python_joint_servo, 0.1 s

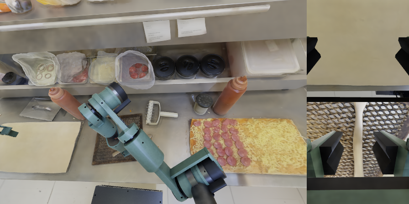R joints 148 -95 -112 -77 31 124 110, 404 -97 43, 0 0 -100, -87 -50 0, 34. L joints 49 81 -89 -108 -30 143 -36, 407 457 107, 0 1 -100, 2 -100 -1, 75. Camera 290 -275 624, 52 10 -85, 7 -99 -8
right.servo_j([2.587, -1.653, -1.946, -1.347, 0.539, 2.165, 1.921])
right.gripper.move(0.034)
left.servo_j([0.860, 1.416, -1.545, -1.892, -0.530, 2.503, -0.629])
left.gripper.move(0.075)

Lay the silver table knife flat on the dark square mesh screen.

right.servo_j([2.574, -1.652, -1.954, -1.340, 0.535, 2.144, 1.916])
right.gripper.move(0.030)
left.servo_j([0.856, 1.412, -1.548, -1.890, -0.532, 2.505, -0.627])
